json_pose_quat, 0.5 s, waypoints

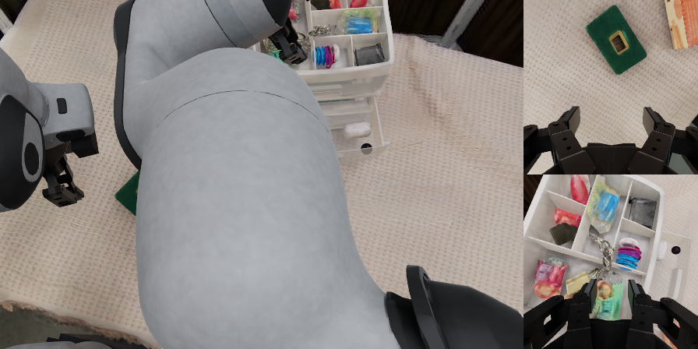R 559 34 228, 19 -36 -91, -85 -53 3, 36. L 310 326 151, 0 0 -100, -88 -47 0, 71. Camera 131 -15 843, 33 7 -94, 22 -98 0
{"right": {"position": [0.559, 0.034, 0.228], "rotation": [0.115, 0.856, -0.472, 0.176], "gripper": 0.036}, "left": {"position": [0.310, 0.326, 0.151], "rotation": [0.001, -0.857, 0.515, 0.000], "gripper": 0.071}}

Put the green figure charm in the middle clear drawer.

{"right": {"position": [0.562, 0.037, 0.237], "rotation": [0.130, 0.785, -0.580, 0.175], "gripper": 0.040}, "left": {"rotation": [0.000, -0.857, 0.515, 0.000], "gripper": 0.070}}
